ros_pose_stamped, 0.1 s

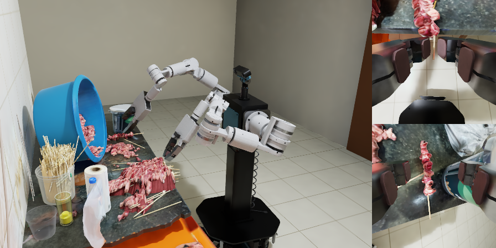R 696 -334 882, 47 -51 -72, -8 -84 54, 101. L 502 34 781, 59 0 -81, 5 -100 3, 25. Base. Head 0 26. Camera 884 1755 1640, -26 -90 -34, -96 28 0
right_pose: {position: {x: 0.6962, y: -0.3339, z: 0.8821}, orientation: {x: 0.927, y: 0.034, z: 0.243, w: 0.284}}
right_gripper: {position: 0.1010}
left_pose: {position: {x: 0.5025, y: 0.0340, z: 0.7812}, orientation: {x: 0.950, y: 0.028, z: 0.311, w: 0.009}}
left_gripper: {position: 0.0249}
base: {forward: 0.0000, left: 0.0000, turn_left: 0.000}
head: {pan: 0.000, tilt: 0.459}

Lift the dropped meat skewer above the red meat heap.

right_pose: {position: {x: 0.6961, y: -0.3339, z: 0.8818}, orientation: {x: 0.927, y: 0.033, z: 0.242, w: 0.285}}
right_gripper: {position: 0.1009}
left_pose: {position: {x: 0.5026, y: 0.0342, z: 0.7788}, orientation: {x: 0.950, y: 0.028, z: 0.310, w: 0.009}}
left_gripper: {position: 0.0310}
